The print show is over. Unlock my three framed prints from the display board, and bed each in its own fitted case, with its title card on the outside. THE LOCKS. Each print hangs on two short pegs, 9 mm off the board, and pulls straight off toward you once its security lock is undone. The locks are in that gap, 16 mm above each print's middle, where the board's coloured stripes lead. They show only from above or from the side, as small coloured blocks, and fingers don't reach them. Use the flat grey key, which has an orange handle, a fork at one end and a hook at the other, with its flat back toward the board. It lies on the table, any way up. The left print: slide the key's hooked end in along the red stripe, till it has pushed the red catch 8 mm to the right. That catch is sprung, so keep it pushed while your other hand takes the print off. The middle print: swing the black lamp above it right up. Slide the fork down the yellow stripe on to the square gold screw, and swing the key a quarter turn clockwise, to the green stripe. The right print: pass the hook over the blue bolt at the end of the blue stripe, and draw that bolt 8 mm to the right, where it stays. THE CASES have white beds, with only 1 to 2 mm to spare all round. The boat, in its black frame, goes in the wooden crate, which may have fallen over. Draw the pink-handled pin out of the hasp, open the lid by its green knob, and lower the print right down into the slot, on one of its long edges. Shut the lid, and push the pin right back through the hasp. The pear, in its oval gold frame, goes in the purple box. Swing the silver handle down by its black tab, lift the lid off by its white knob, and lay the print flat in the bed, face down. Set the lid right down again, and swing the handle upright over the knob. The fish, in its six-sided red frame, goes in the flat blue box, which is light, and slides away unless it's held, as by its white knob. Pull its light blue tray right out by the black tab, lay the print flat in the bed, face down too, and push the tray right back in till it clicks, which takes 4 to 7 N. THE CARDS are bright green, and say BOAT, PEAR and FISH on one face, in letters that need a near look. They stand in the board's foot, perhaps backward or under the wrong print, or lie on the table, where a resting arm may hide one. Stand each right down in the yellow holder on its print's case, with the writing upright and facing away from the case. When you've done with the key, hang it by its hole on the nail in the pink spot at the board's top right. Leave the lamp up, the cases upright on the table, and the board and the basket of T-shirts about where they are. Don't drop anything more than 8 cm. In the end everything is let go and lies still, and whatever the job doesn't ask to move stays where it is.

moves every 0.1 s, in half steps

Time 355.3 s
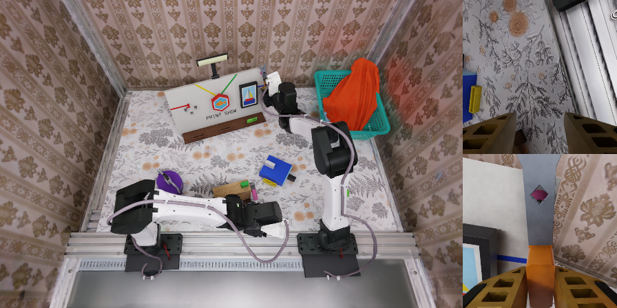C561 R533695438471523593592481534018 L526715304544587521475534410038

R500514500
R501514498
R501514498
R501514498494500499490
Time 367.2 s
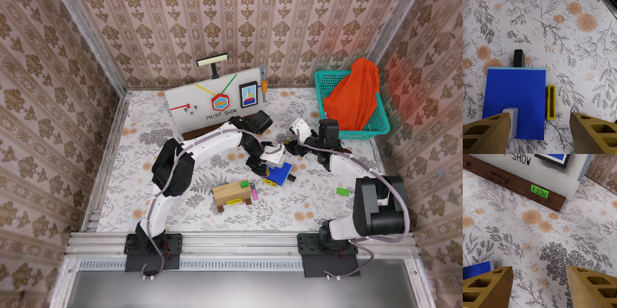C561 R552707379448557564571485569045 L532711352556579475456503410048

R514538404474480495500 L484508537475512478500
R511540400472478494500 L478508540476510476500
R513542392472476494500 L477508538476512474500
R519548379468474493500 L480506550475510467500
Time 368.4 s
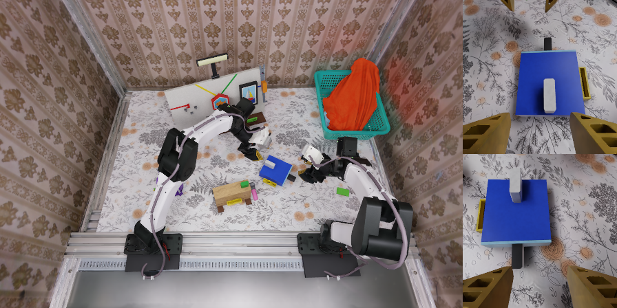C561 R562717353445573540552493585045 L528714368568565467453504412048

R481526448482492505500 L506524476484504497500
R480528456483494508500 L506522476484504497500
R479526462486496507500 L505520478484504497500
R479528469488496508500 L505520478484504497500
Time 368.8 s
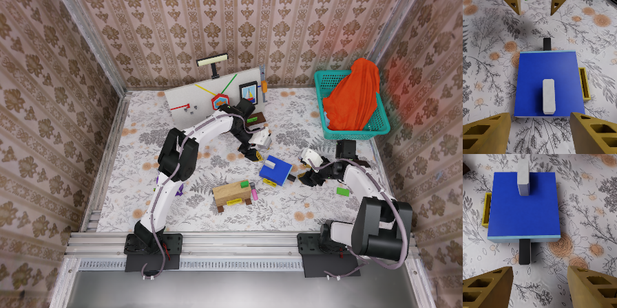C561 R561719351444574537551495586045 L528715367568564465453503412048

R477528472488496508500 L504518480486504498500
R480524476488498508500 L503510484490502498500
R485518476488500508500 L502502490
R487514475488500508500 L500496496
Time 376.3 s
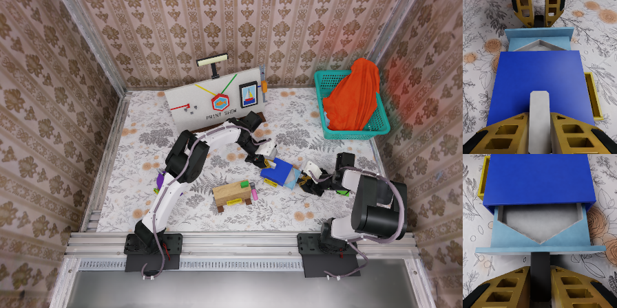C561 R564733345440572533550501587014 L535727362569562462452499412014

R549496469501498494490 L496496498
R542496475501498494490 L497496497
R530494483 L497496497
R526494485 L498496499
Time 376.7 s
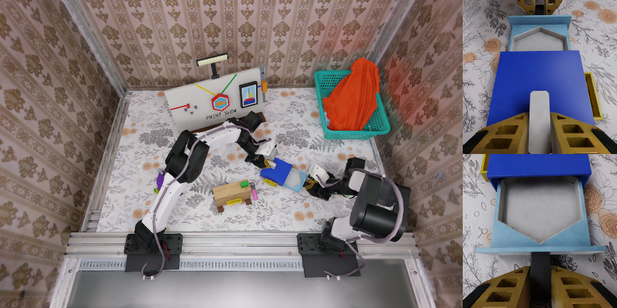C561 R569734342440572534550500587014 L535727362568562462452499412014

R525494489
R525494487
R527492488
R526492490
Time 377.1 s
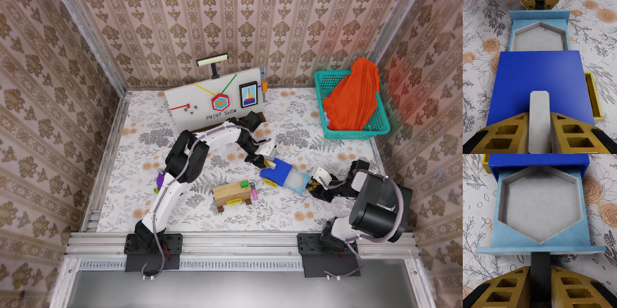C561 R572734340441573535551500586014 L535727362568562461451499413014

R526492490
R522492494
R517494497
R511494500
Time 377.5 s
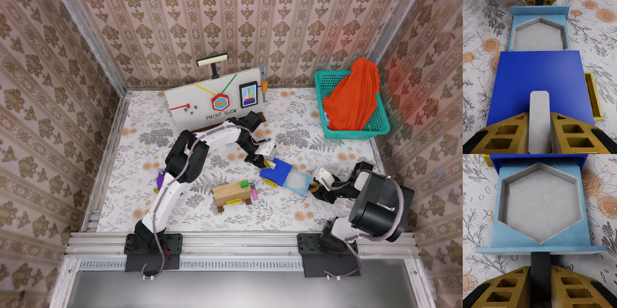C561 R573734339441573534550500586014 L534727362568562461451499413014

R511494500
R511494500
R511494500
R506494501 L504498500
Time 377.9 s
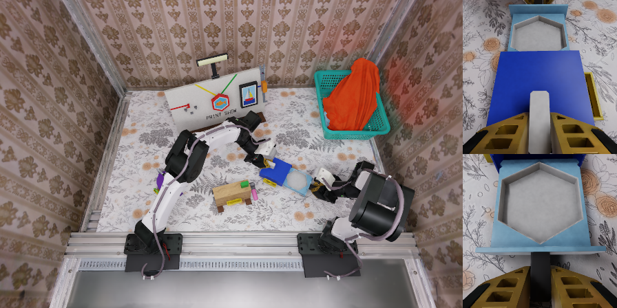C561 R574733339441574534549499587014 L534726362568562461451499413014

R503496499 L503500497
hold
hold
hold
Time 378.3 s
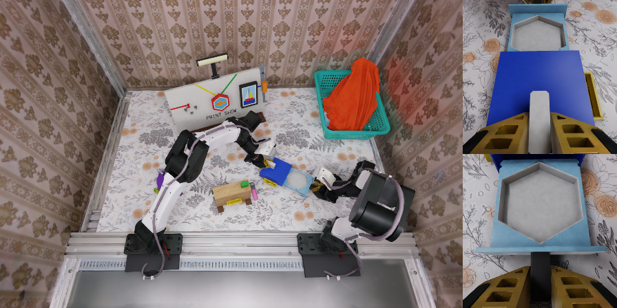C561 R575733339442574534549499587014 L534726362568562461451498413014

hold
R500498500499500502533 L498500504503498499540
R502496501499500502533 L492500508503498499540
R502496501499500502523 L492502508502496501540
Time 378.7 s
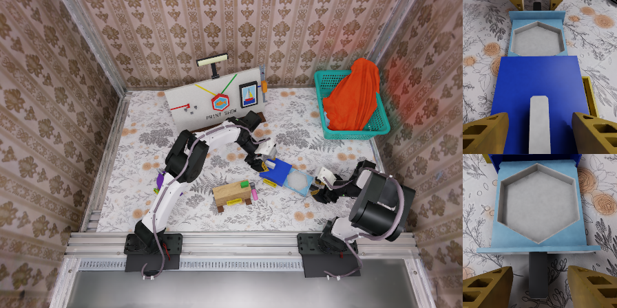C561 R575733339442574534550500587045 L535725361569560460451498413055

R498496499 L490504509503496503537
R501476492 L472464518505496504529
R509452489 L457422527507498505511
R515432487 L453422538508482501500
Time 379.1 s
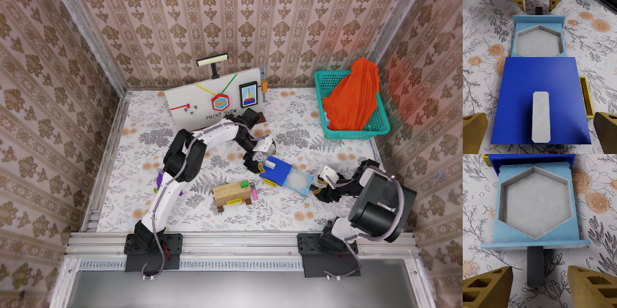C561 R578729339442574534551500586045 L533721364571559461453498412087

R514422484 L454436541511468500500
R498446479499494502500 L457470533509456500500
R488472477496494505500 L469496541509448500500
R483492479496494505500 L476508559513444499500
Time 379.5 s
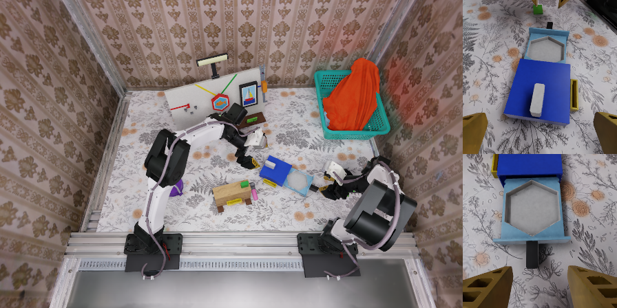C561 R580721338443574534550500586045 L525713364578557473468498405087

R487494485 L478504575518438499500
R492494494 L475496585521434498500
R493494495 L474488587523432497500
R495496498 L474484589523430497500
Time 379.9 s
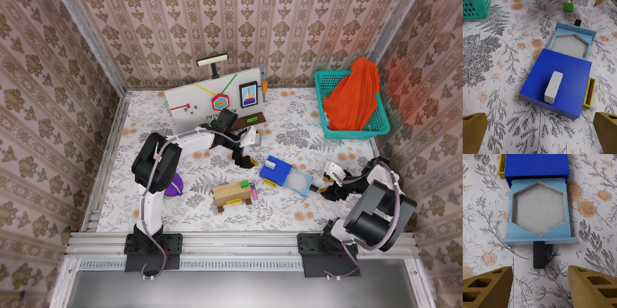C561 R579721337442574533549501587045 L521713369583556493492499400087

R496496498 L473482591523430497500
R496498498 L471482590523428497500
L467480590522428494500
L463478589522426494500
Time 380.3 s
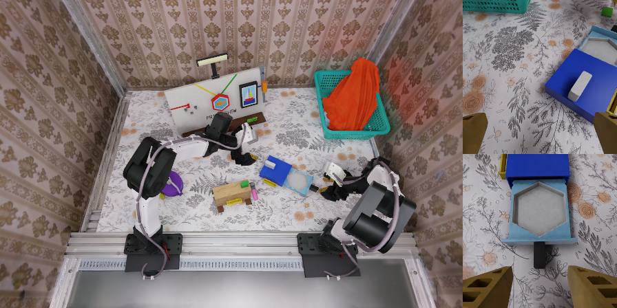C561 R579720337442574533549500587045 L518712375582554516518502402087

L463474589522426494500
L460470590524424495500
L457466588525422493500
L454466585525422493500
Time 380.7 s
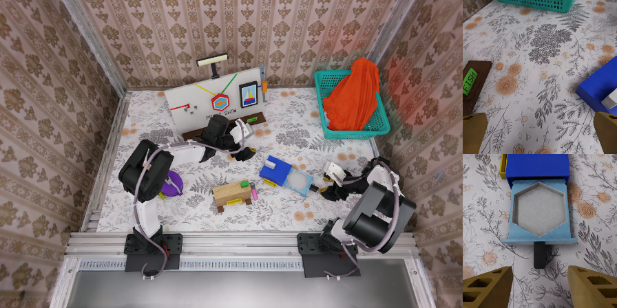C561 R579720337442574533549500587045 L513712382575553540545505411088

L456464579525424493500
L455462576526424492500
L452460575524422491500
L445460574524422491500
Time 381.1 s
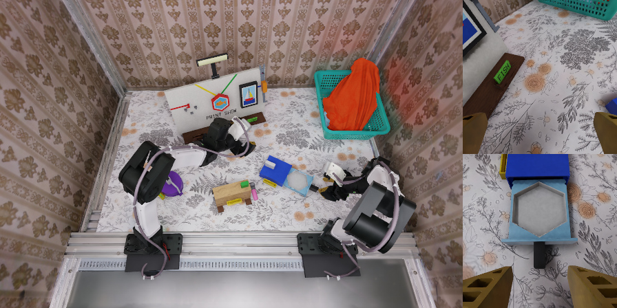C561 R579720337442574533549500587045 L510710389562550560567506426088

L443458573524422491500
L441458570524420491500
L440460567524420491500
L440462565524420491500
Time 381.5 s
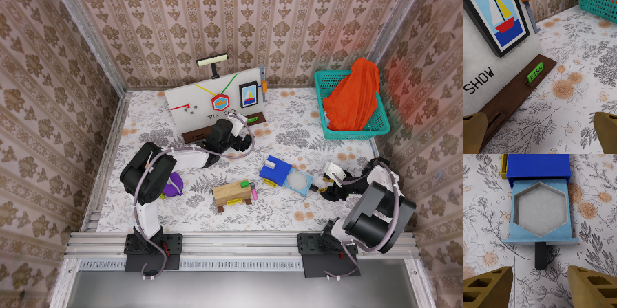C561 R579721337441574533549500587045 L505708394545546577584507447088

L441460568524420491500
L441464570524420491500
L439476565521420492500
L435488559518418495500
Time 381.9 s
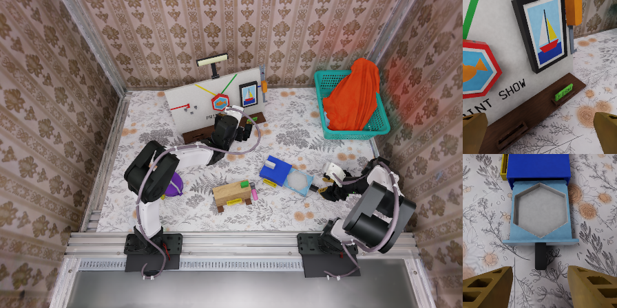C561 R578721337441574533549500587045 L501702402524538589596505472088

L433492551515418496500
L431496546514420498500
L428500540512420499500
L426508535511420500500
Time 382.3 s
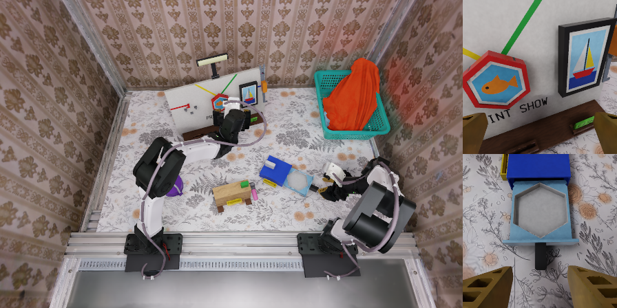C561 R578721337441574533549500587045 L496698410500533594600498500088

L426512528507426503500
L430516519507434505500
L437522514505448509500
L443526514503460512500
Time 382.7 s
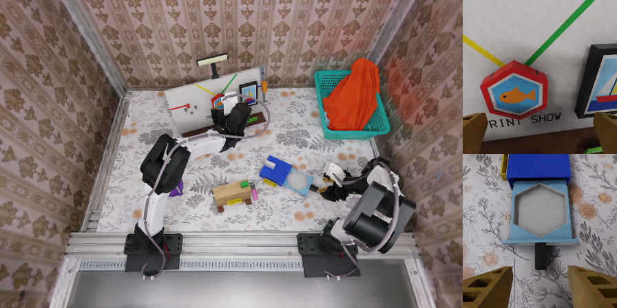C561 R578721337441574533549500587045 L493697414484532593598494519088

L450530513502468514500
L453528516502472514500
L452524518505472513500
L452524520505474513500
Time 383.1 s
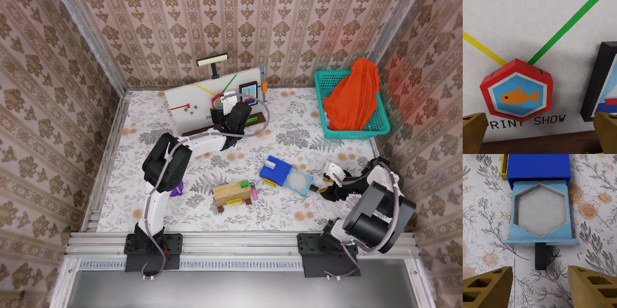C561 R578721337441574533549500587045 L492698416482533593598495521088

L457522518505474513500
L461518513505476513500
L465514509505476513500
L464514506505478513500
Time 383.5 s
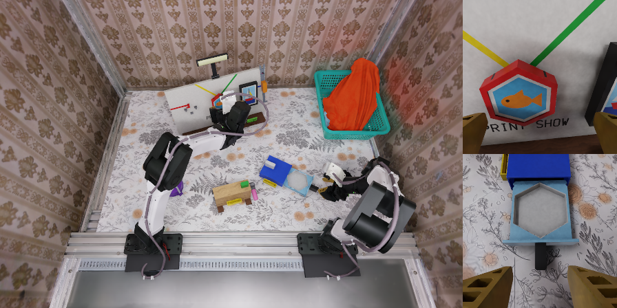C561 R578721337441574533549500587045 L491699417481533592597495522088

L464516506505478513500
L465516504505478513500
L465512504505478513500
L469500501507480510500
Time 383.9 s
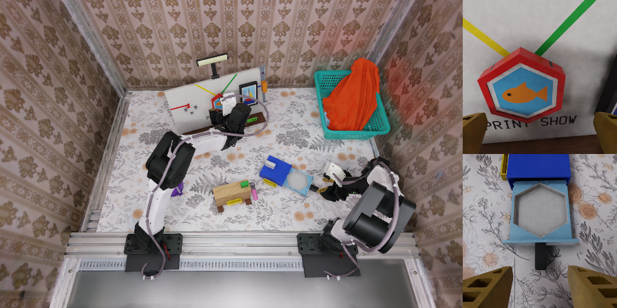C561 R578721337441574533549500587045 L489703417477534591597499525088

L475486502508484506500
L480482500509486504500
L487484501507490503500
L491492500504494502500
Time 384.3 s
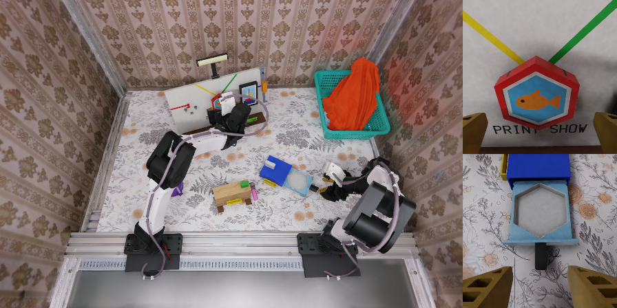C561 R578721337441574533549500587045 L487701418470530591595500531088

L498498499
hold
hold
hold
L503504499
hold
L503504499
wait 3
L500506511
L496510520
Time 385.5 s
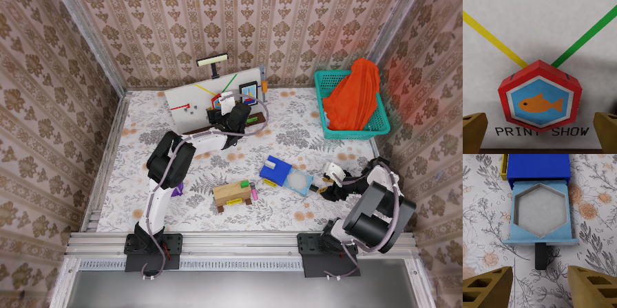C561 R578721337441574533549500587045 L486701418469529591595500532088

L493512525
L494510519
L497506516
L502504516501506498500
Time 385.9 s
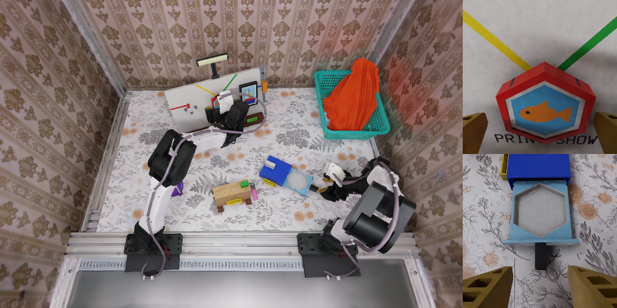C561 R578721337441574533549500587045 L484702421468529590594501534088

L503504519501506498500
L501506522501506498500
L500504524501506498500
L503500519501506498500
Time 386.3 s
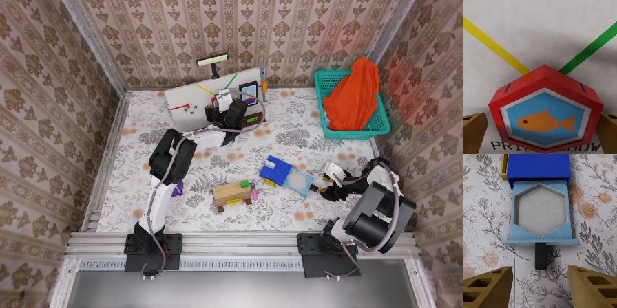C561 R578721337441574533549500587045 L483704423468530590594501533088

L506498511501506498500
L508498508501506498500
L508498506
L508498506
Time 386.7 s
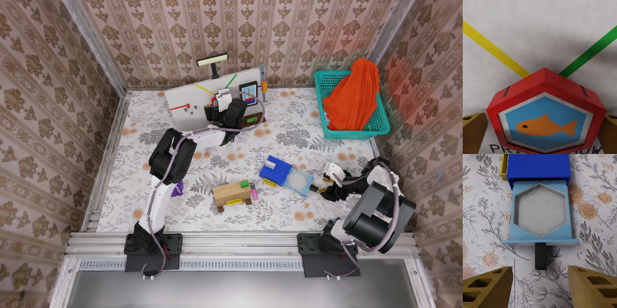C561 R578721337441574533549500587045 L483704424469530590595501533088

L507498505
L507498505
L505498504
hold
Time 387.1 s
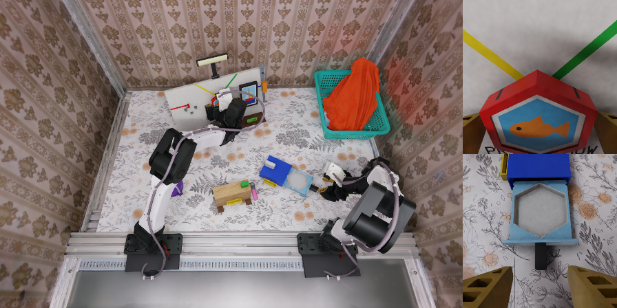C561 R578721337441574533549500587045 L484703424471530591595500531088

hold
hold
hold
L498500499500500500474
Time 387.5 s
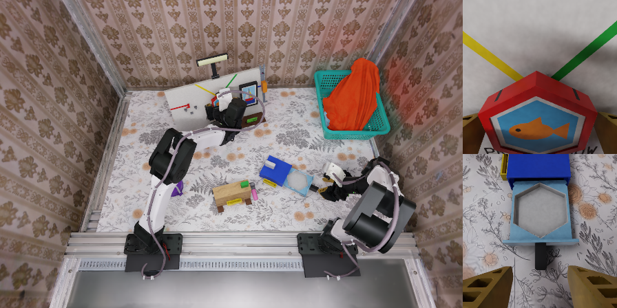C561 R578721337441574533549500587045 L484703425471530591595500531082

L498502499500500500474
L498500499500500500486
L501502498500500500491
L501502498500500500491
L501502498500500500491
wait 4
L503500493
L508500488
L510498483
L507498484
L507496479
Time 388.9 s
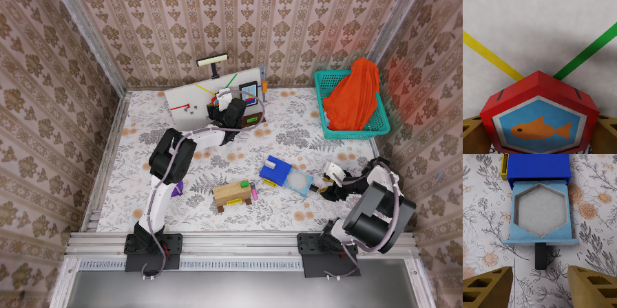C561 R578721337441574533549500587045 L484703425471529591595500531072

L508496473
L509494471
L509494471
L509496471
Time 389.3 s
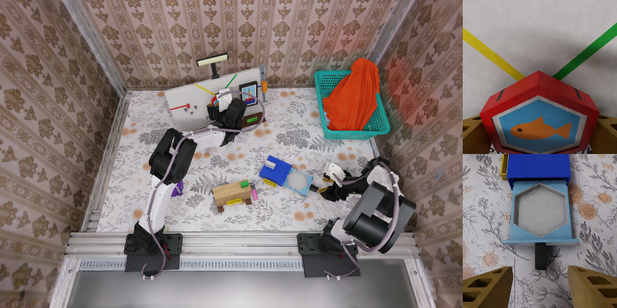C561 R578721337441574533549500587045 L484703424471528591595499531072

L508496473
L508496473
L508496473
L508496473
L506496476
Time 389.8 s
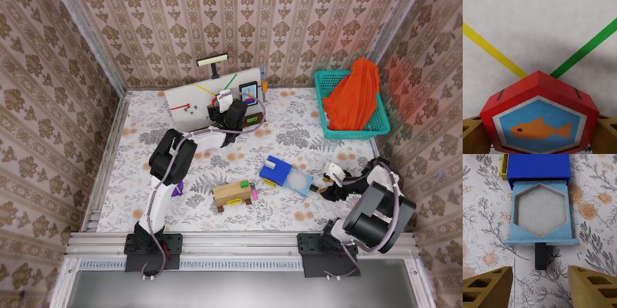C561 R578721337441574533549500587045 L485703422470528591595499531072

L504498482
L496494494
L487480505
L484472511507496494490
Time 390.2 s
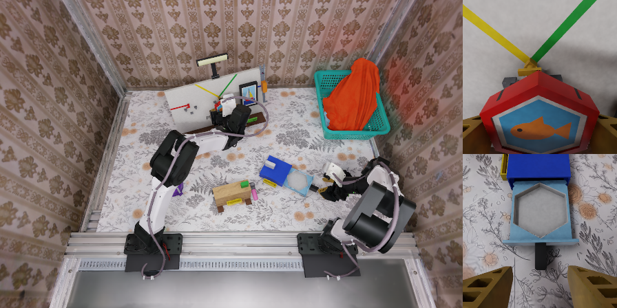C561 R578721337441574533549500587045 L487706419471532590596503529072

L490472509507498494490
L491478509506498496490
L492488508505498498490
L495496507
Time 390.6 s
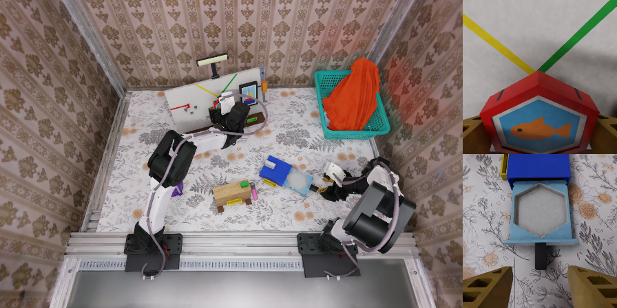C561 R578721337441574533549500587045 L486703420471530591595501530072

L499498506
L502498505
L503498503
hold
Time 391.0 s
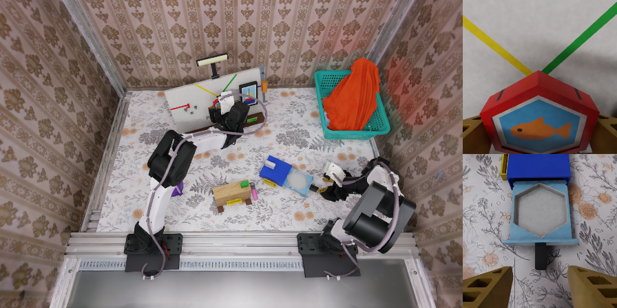C561 R578721337441574533549500587045 L486702420471529591595499530072

hold
L500504500
L500506500
L500506500
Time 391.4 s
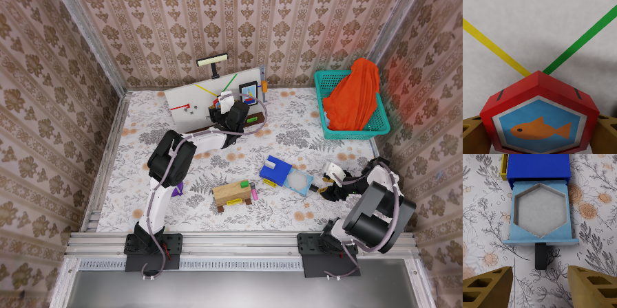C561 R578721337441574533549500587045 L486702420471529591595499530072

L500506500
L500506500
R480480506491502505540 L506498476499502497490
R459458513483502510540 L512488453501506494490
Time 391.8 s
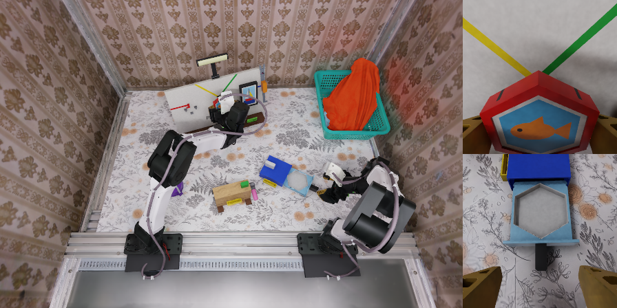C561 R577720337441574532549501587074 L486703420471529591595500530072

R443438516476504514523 L517480431502510490490
R457442514479508513500 L520464441506508487490
R457438509474512515500 L528442451512512477490
R449436506468514519500 L523440458515516472490
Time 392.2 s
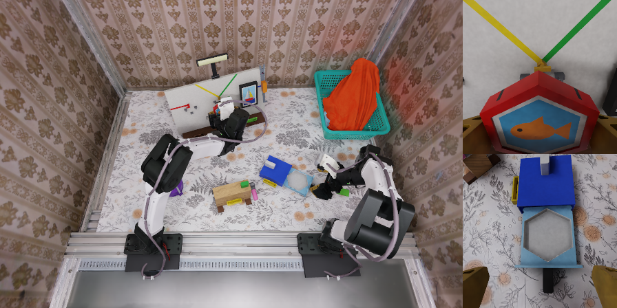C561 R570713340438574526548510587086 L486701411475530592596498527072

R436424511465512520500 L517446453511520470490
R451438507471512516500 L521458463510520474490
R451440507470512517500 L531454464510524472490
R448436508468514519500 L536456459511528470490
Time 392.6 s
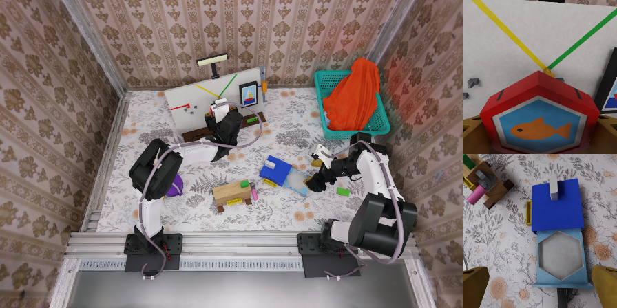C561 R562704342434573519549522585086 L485695406482527595597490521072

R437424514467510520500 L535456450510532467490
R451442511471510516500 L535458461509528471490
R451446507467512516500 L539450462511530470490
R447444505464512517500 L540452459511532470490
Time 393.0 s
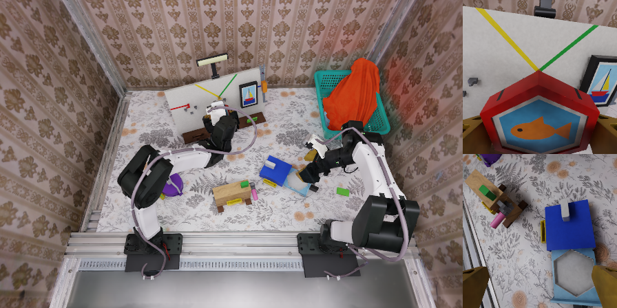C561 R555695344430570513549533581086 L486691401493525597597480512072

R438430512463510519500 L539454447511536470490
R451442511469510517500 L538458458510530474490
R452444509467510516500 L538452458512532473490
R448442510464510517500 L539452456513534471490
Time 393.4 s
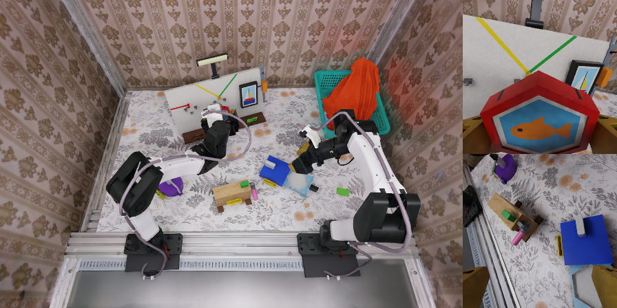C561 R547686346426567507548545575086 L487686395504520598596472502072

R437430514463508519500 L535452446513536471490
R449444510471508516500 L537454455511532474490
R450444509469508515500 L538448453512532473490
R446440509465508515500 L537450451512534473490
